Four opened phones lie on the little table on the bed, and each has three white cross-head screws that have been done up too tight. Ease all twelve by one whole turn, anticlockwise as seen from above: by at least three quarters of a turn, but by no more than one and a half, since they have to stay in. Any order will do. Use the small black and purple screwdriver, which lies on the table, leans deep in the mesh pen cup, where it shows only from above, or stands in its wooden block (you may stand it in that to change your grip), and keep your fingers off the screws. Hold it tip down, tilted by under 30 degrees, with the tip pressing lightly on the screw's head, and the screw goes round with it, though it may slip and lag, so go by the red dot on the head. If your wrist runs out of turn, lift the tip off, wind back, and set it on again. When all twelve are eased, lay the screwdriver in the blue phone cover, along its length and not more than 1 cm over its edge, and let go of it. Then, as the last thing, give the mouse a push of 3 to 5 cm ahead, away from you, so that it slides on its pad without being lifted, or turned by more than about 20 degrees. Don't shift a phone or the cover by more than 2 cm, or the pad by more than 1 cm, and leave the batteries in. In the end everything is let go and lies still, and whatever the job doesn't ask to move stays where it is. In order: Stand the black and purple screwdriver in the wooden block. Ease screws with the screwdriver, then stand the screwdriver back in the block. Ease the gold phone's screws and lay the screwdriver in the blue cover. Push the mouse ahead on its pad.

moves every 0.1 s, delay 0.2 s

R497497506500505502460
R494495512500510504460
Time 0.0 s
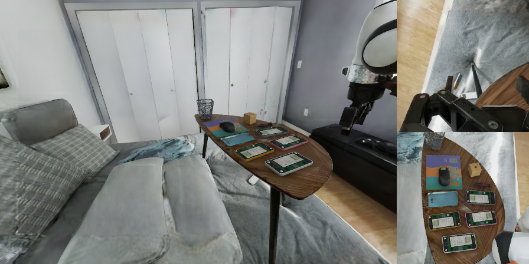C525 R629566370517598509414519452088e622461252

R486487529500522510460
R479481543499532515460
R474477556497540518460
R472476563494545519468
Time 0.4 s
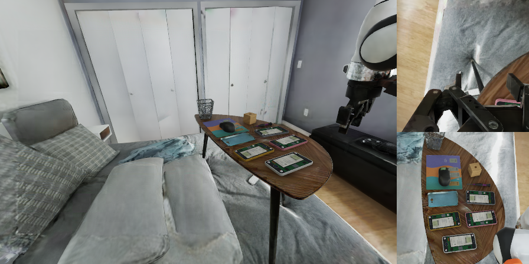C525 R626564374511599509406513467058e622460256

R470481566491547518477
R470486568488548518486
R469493569485548518500
R469498569484548518500
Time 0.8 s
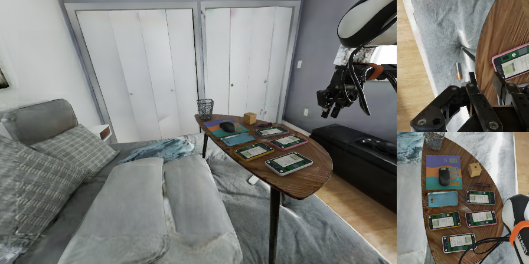C525 R618557391494600505401493513026e620457273

R470500569481548517500
R471501569480547516500
R472503569478546516500
R473506569477545515500
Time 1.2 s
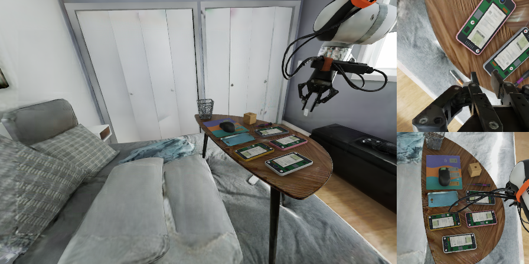C525 R609557408476597498422482559026e617458295

R474511566476542514500
R476516563475540513500
R482515552479531510500
R487512541483523508500
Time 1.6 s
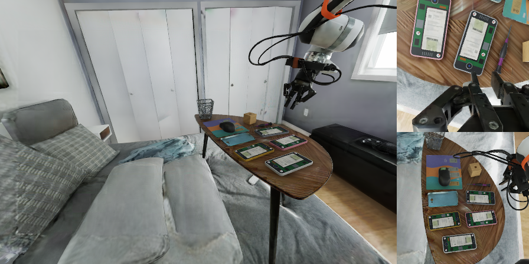C525 R600560426459591493458489590026e616464315

R493505527489514505500
R496498516493508503500
R498493508496504502500
R499491504497502502500
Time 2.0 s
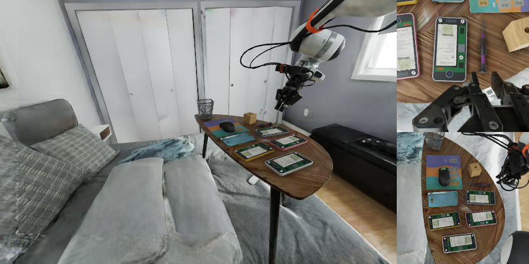C525 R597565435453588489475499597026e615471327

R499491502498502502500
R499493502498502502500
R500495502
R500498501
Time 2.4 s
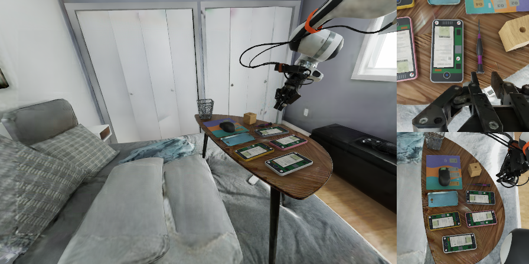C525 R597563436452587489477500597026e615472328

hold
hold
hold
hold
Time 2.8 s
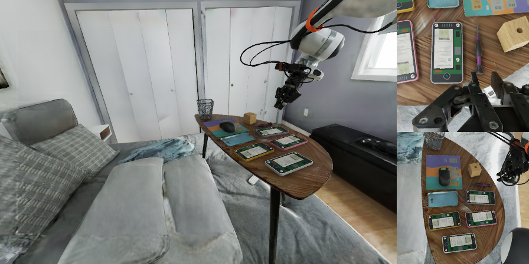C525 R597562436451587488478500597026e615472329

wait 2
R497503499500500501500
R495507499499500502500
R489517499499499504500
R484526498498499506500
R480532498499499508500
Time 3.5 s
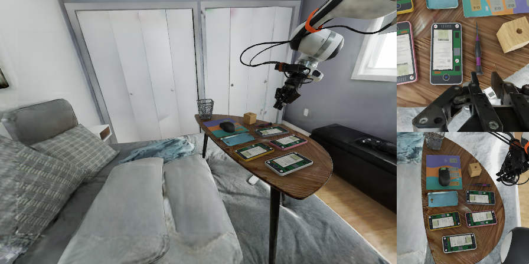C525 R596564436450586488478501598026e615473330

R480534497499498508500
R485529498500498506500
R488525499501499505500
R490519500502499504500
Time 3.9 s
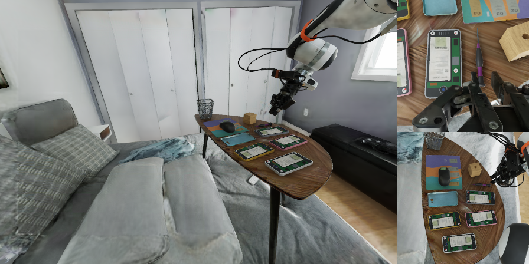C525 R590572435444581484478503597026e614476333

R492516501503500504500
R493514501503500503500
R495514501503500503500
R496512501503500502500
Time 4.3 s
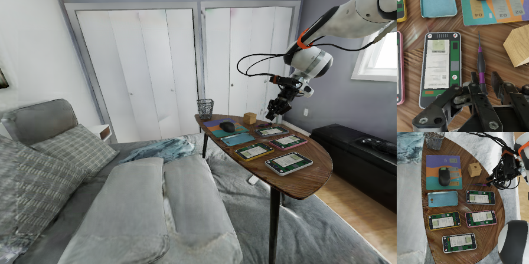C525 R587576435440578483478504597026e614478336

R496512501503500502500
R496512501503500501500
R496512500503499501500
R497510501504499501500
